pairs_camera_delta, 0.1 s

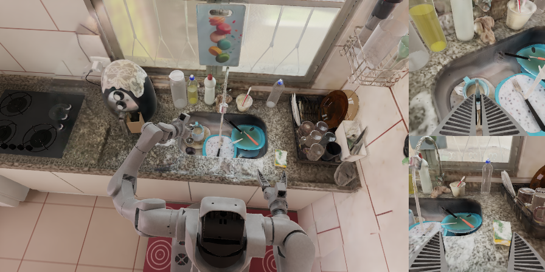R 338 184 1212, 7 -61 79, 100 7 -3, 119. L -75 -47 1403, 35 -9 93, 84 48 -26, 7. Camera 1420, 1 -48 -88

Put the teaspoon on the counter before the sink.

L: position x=+0 y=+2 z=-3 rotation rx=+0.5 ry=+0.7 rz=-1.0 grip=-7
